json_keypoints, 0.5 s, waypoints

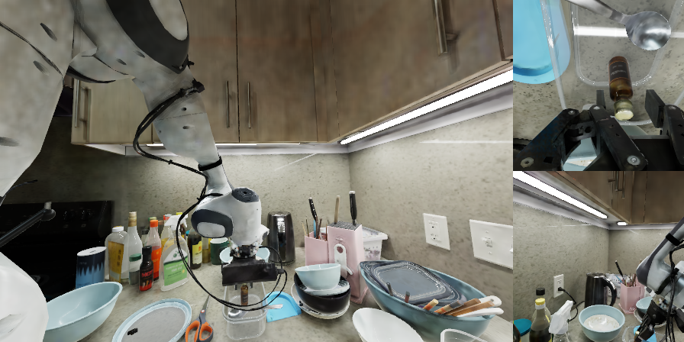R 506 93 69, 34 28 -90, -64 77 0, 46. Camera 55 -248 403, 85 52 8, 53 -85 -3
{"arm": {"points": [465.1, 59.2, 176.4, 526.7, 68.2, 68.7, 484.6, 118.4, 68.8]}}

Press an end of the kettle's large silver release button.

{"arm": {"points": [463.6, 55.5, 212.2, 526.1, 65.4, 105.1, 483.9, 115.7, 105.3]}}
